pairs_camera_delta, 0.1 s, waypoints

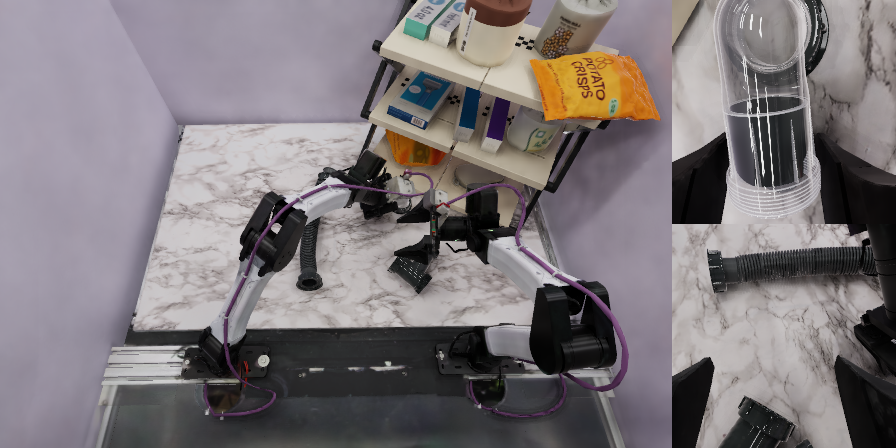R 156 27 887, -97 -2 24, 14 -86 50, 86. L 126 -57 1086, 60 13 79, 16 95 -27, 53. Camera 940, 0 -50 -87

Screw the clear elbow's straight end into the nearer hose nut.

R: position x=+0 y=+0 z=+0 rotation rx=-0.4 ry=+0.3 rz=+0.3 | L: position x=-7 y=-5 z=-34 rotation rx=+0.0 ry=-0.3 rz=-0.2 grip=-41
